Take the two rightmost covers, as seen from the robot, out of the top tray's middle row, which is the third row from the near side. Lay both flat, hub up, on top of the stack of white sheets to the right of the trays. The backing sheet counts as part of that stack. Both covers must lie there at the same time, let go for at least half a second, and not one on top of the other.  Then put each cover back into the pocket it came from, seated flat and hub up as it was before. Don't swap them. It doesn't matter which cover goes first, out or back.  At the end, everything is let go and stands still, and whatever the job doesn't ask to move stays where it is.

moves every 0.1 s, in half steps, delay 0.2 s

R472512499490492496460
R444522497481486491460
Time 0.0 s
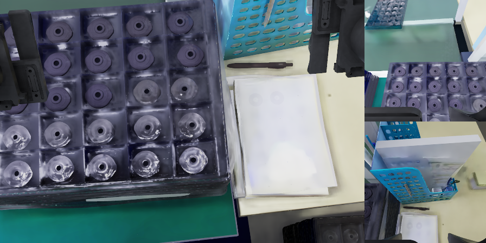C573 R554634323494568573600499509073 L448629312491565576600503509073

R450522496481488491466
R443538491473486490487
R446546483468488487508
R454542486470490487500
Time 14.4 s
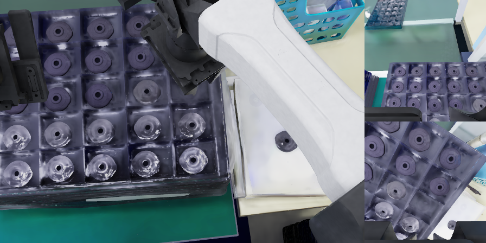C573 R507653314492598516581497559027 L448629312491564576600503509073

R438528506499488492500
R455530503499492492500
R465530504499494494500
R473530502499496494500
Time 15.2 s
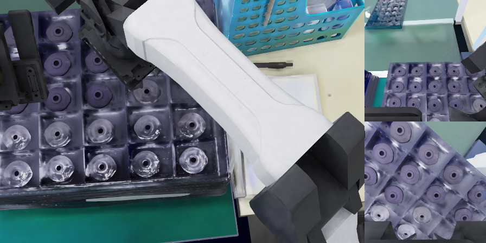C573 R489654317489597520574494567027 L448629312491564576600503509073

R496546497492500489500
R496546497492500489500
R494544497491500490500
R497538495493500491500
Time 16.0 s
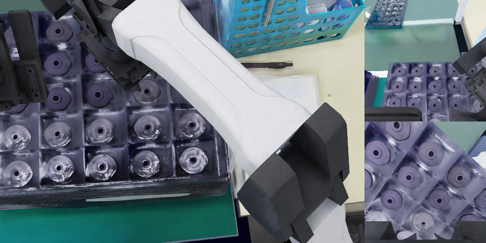C573 R488658318492598517574494567027 L448629312491564576600503509073

R501528494495500493500
R503522496495500493500
R503514496
R504506499
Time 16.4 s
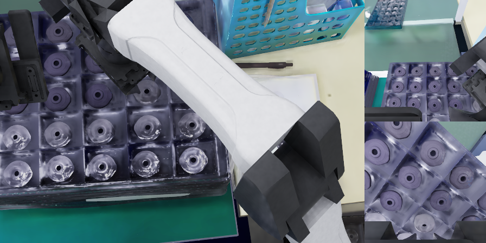C573 R488660318494599516574494567027 L448629312491564576600503509073

R502496498
R502494500
R500494500
R500494500
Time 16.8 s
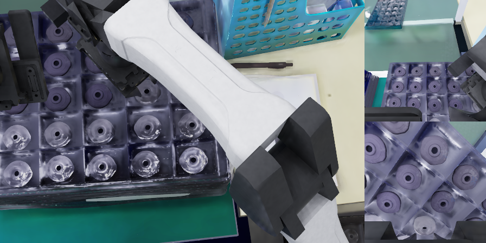C573 R488663317496599514574493567027 L448629312491564576600503509073

R500494500
R500494502
R500494502
R498494502
R498494502
R498504502
R500512502500500500500
R500518502498500498500
R500524500
R500528500497502495500
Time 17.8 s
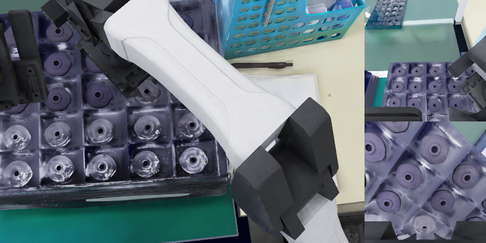C573 R489663317496599514573493567027 L448629312491564576600503509073

R500534500495502495500
R500536500495502495500
R500534502495500495500
R500530502495500495500
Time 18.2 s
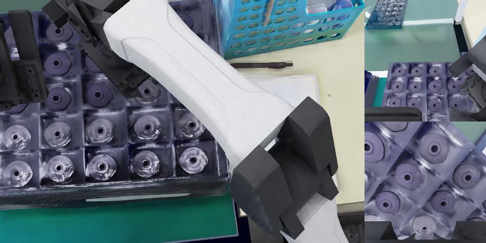C573 R489664317497599514574493567027 L448629312491564576600503509073

R500526502
R500520502
R500514502
R500512502
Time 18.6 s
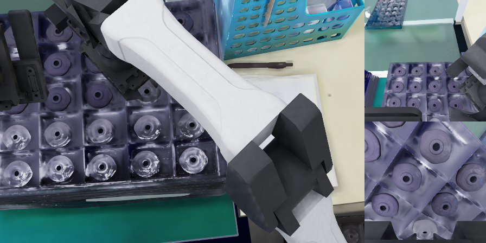C573 R489666317498599512574493567027 L448629312491564576600503509073

R500512502
R500510500
R500506500
hold
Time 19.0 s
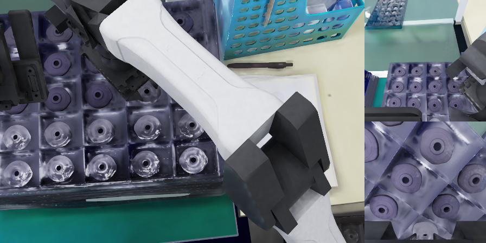C573 R489667317499599511574493567027 L448629312491564576600503509073

hold
R500504500
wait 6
R500504500500500500474
R500504500500500500474
R500506500500500500485
R500506502500500500488
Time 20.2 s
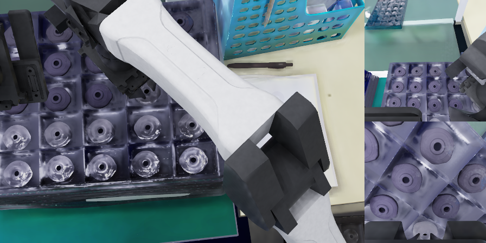C573 R489667317499599511574493567014 L448629312491564576600503509073

R500484502503500505488
R500464502509500508488
R500436502514498512490
R500406502519498517490
R521408495517504517490
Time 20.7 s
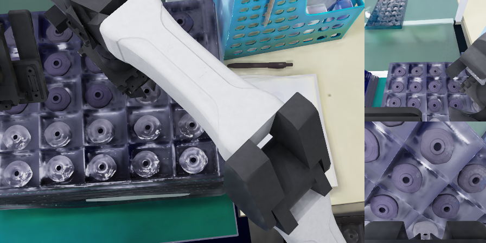C573 R489667317499599512574493567013 L448629312491564576600503509073

R545418485514508514490
R569436473506514511490
R580454473503518509490
R575462478503520509490
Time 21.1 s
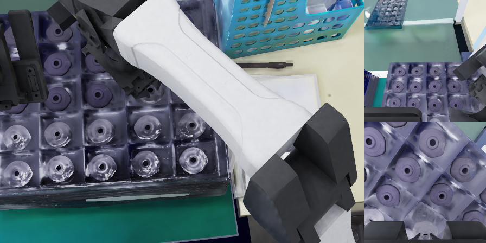C573 R492661315495599515574493566013 L448629312491564576600503509073

R571464477503520509490
R569462475504520511490
R574462472504520511490
R552460478506516511490
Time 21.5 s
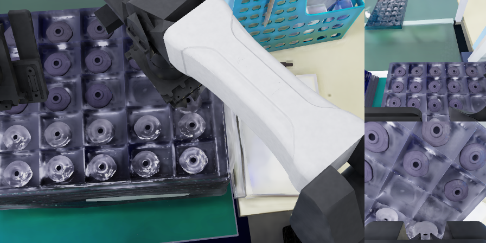C573 R506661310499599513581493559013 L448629312491564576600503509073

R552462478504516511490
R555466477504516511490
R571472465500518510490
R553468472503514509490
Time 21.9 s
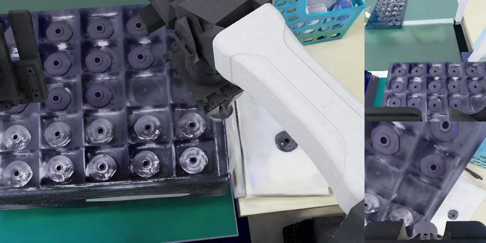C573 R517660307500599512586494551013 L448629312491564576600503509073

R555468477503516509490
R557472473503514509490
R573478461499516508490
R557474471501512506490
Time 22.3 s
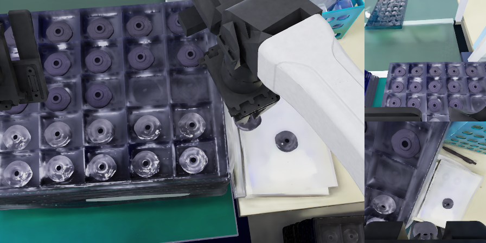C573 R528660303500600510590496542013 L448629312491564576600503509073

R555484475503512507490
R555498473501512506490
R565512462499514506490
R549502476501510506490
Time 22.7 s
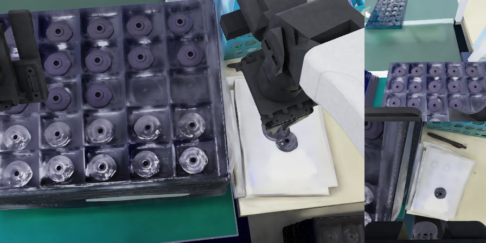C573 R538661299500600507594497533013 L448629312491564576600503509073

R532516489505508505490
R521532497507508507490
R524552492505512507490
R519532497505510505490
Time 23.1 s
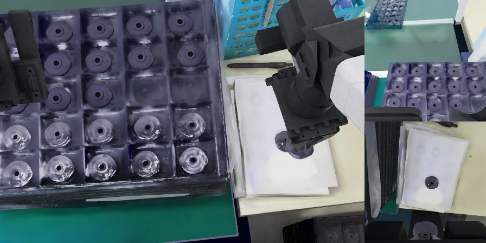C573 R547666294501600502597498524013 L448629312491564576600503509073

R509536508509506506490
R499546516513502506490
R502568511509502506490
R500550510507502505490
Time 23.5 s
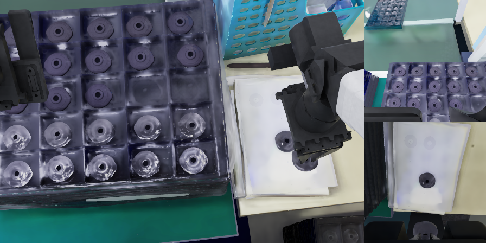C573 R551676291501600500598499518013 L448629312491564576600503509073

R499548518509500506490
R496540526513498506490
R497544520511498506490
R497540516509498506490
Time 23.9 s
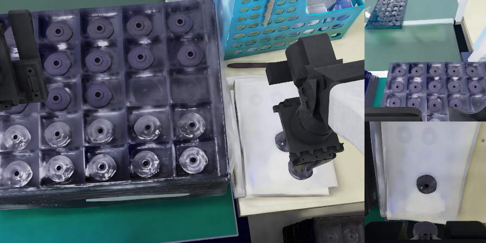C573 R552687290501600500598499517013 L448629312491564576600503509073

R495526515509498506490
R495518519509498506490
R493512519509498506490
R495510515507498505490
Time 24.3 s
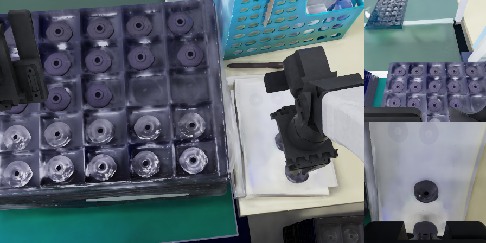C573 R552694290501600501599499517013 L448629312491564576600503509073

R496508512506498503490
R496508510504498503490
R496508510
R496506510
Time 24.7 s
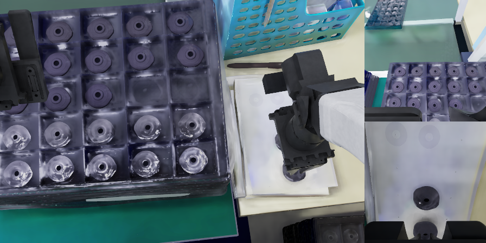C573 R552698291501600502599499517013 L448629312491564576600503509073

R497500508504498503490
R496494510506498503490
R497492508506498503490
R497490508504498503490
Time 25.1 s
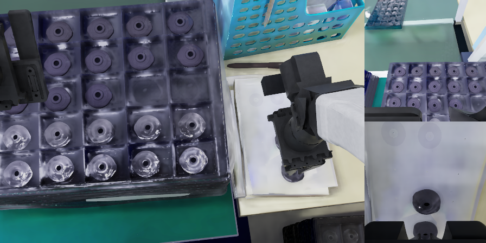C573 R552700291501600502599499517013 L448629312491564576600503509073

R497490508
R497490508
R497490508
R497490508
R497490508
R497490508
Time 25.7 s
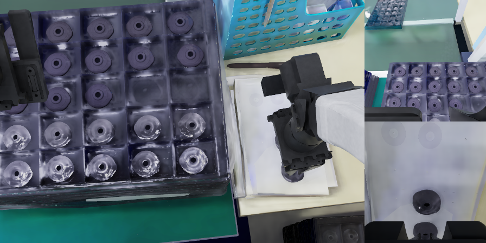C573 R552700291500600502598499517013 L448629312491564576600503509073

R497490508
R497492508
R499494504
hold
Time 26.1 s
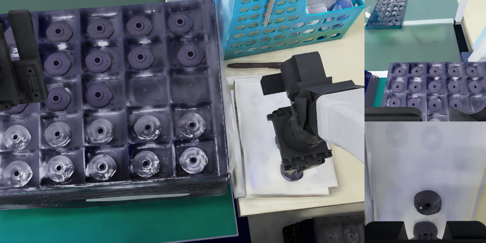C573 R552699292499600503598500518013 L448629312491564576600503509073

hold
hold
hold
hold
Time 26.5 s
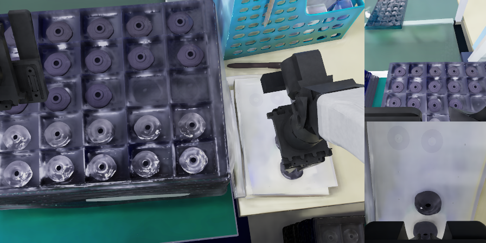C573 R551699292499600504598500518013 L448629312491564576600503509073

hold
R500500500500500500514
R500500500500500500514
R500500500500500500514
R500498500
R500480500
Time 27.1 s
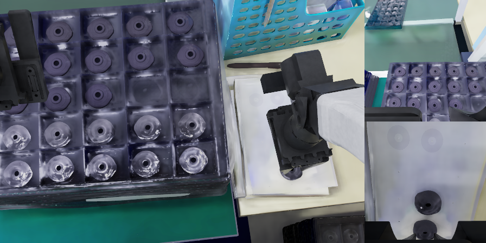C573 R551699292499600503598500518027 L448629312491564576600503509073

R500462500
R498456522
R498462536500502500500
R498476538496504499500
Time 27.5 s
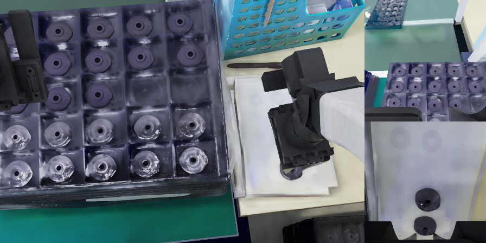C573 R551696292499600504598500518026 L448629312491564576600503509073

R500498526492504499500
R502516512486502498500
R501524504486502498500
R501522504488502498500
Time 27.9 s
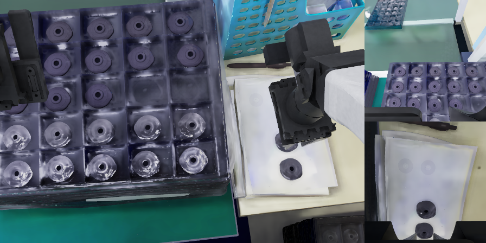C573 R550690301498600508599500517026 L448629312491564576600503509073

R501518508492502499500
R500516510
R500518510
R500518510494500499500
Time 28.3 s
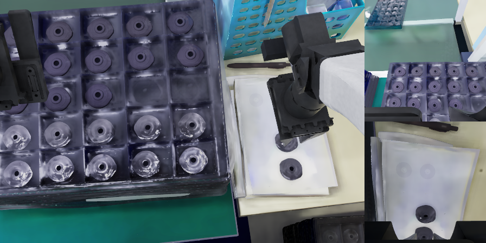C573 R550691303499600506599500517026 L448629312491564576600503509073

R501518506494500499500
R502516500494500499500
R503516496494500499500
R503516494494500499500
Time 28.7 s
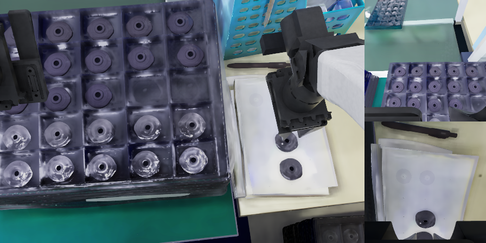C573 R550691305499600506599500517026 L448629312491564576600503509072

R503516494494500499500
R503516494494500499500
R503514496
R500508498
hold
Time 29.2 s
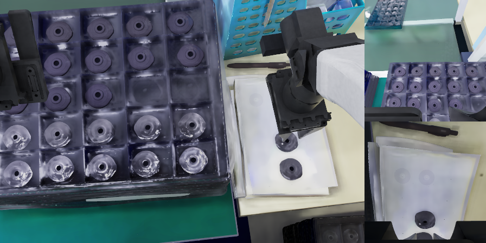C573 R550693305499600504599500517026 L448629312491564576600503509072

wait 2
R500510502
R500520502
R500526502
R500528498
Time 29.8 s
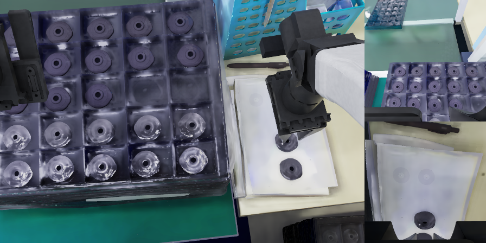C573 R550694305499600503599500517026 L448629312491564576600503509072

R501528494
R502528490
R502528490
R502526490
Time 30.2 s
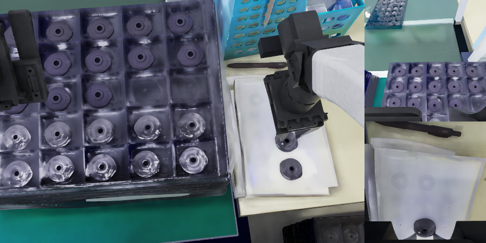C573 R550697306499600504599500517026 L448629312491564576600503509072

R502520490
R502514490
R502510488
R502510488
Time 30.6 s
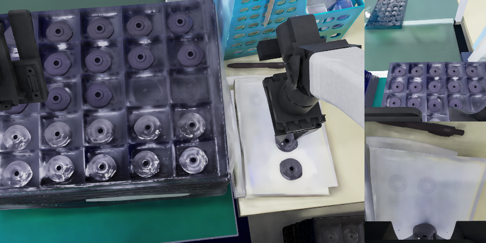C573 R550699306499600504599500517026 L448629312491564576600503509072

R502510486
R502508486
R502508486
R501504492
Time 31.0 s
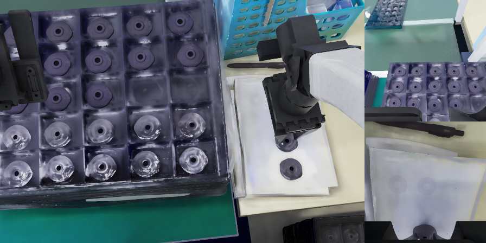C573 R550700306499600504599500517026 L448629312491564576600503509072

R501502496
hold
hold
hold
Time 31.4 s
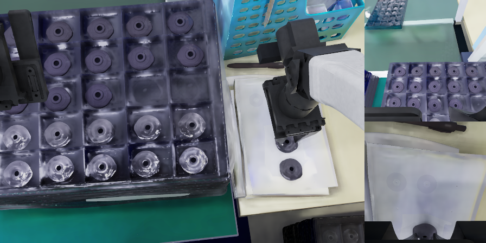C573 R550700305499600504599500517026 L448629312491564576600503509072

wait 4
R500500498498500500474
R500502498498500500474
R500500498500500500487
R502500500500500500488
R500468500500500500488
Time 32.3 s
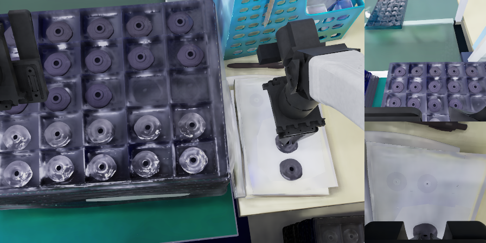C573 R550700305499600503599500517013 L448629312491564576600503509072

R500434500500500500488
R497392504
R492354513506498501490
R488334522514490502490
R486332514514480500490
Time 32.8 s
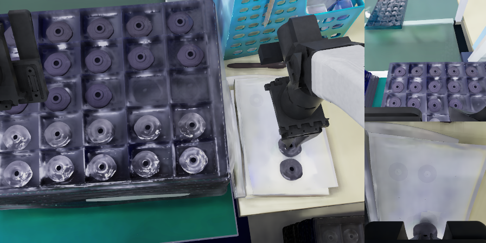C573 R551694303500600499599500517013 L448629312491564576600503509072

R475342502510474500490
R463350494507468497490
R445382499507470497490
R435410503508474499490
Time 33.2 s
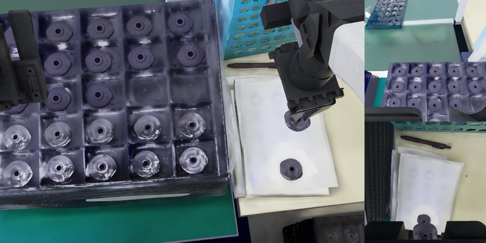C573 R548670308498600506597500524013 L448629312491564576600503509072

R433432503509478497490
R427456510509480497490
R420472519509482497490
R417484525509484497490
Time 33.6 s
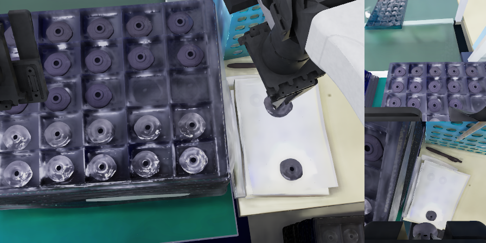C573 R537657309497599510592499539013 L448629312491564576600503509072

R415486526510486500490
R412484528514486500490
R412482530516486503490
R410486530516488503490
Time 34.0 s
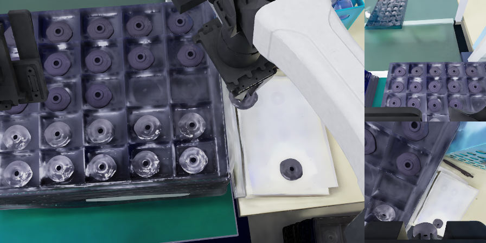C573 R523657312496599511586498551013 L448629312491564576600503509072

R414490530516492503490
R422492528514494502490
R448490522512498504490
R469504517506502501490
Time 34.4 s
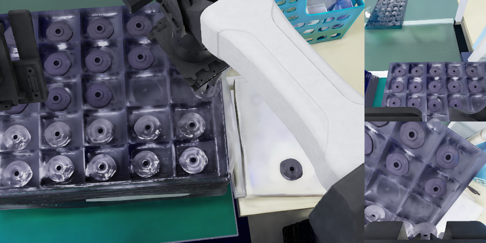C573 R510657316495599515581495558013 L448629312491564576600503509072

R484514512502506498490
R484520514501506496490
R486520512501506496490
R486514512502504498490
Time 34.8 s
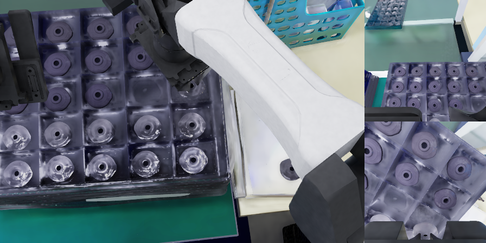C573 R506660317496599514580495560013 L448629312491564576600503509072

R489504508502504500490
R487502508
R487506506502504500490
R487508506500504500490
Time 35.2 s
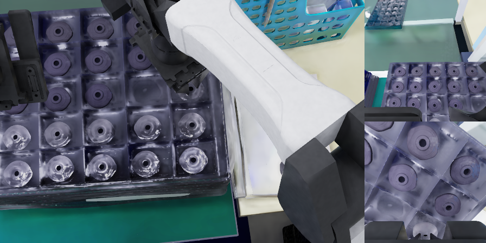C573 R506665317499599511580494559013 L448629312491564576600503509072

R487508504
R488502502
R488500502
R488500502
